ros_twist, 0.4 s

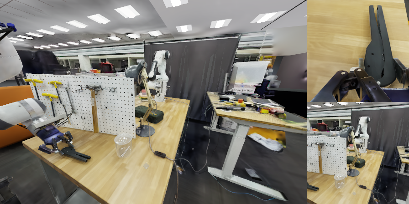R 396 200 21, 18 -78 -60, -97 -23 0, 49. Camera 244 -422 451, 83 46 -30, 49 -87 2

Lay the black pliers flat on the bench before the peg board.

twist: {linear: {x: 0.000, y: 0.002, z: 0.014}, angular: {x: -0.01, y: 0.00, z: 0.00}}
gripper: {position: 0.088}
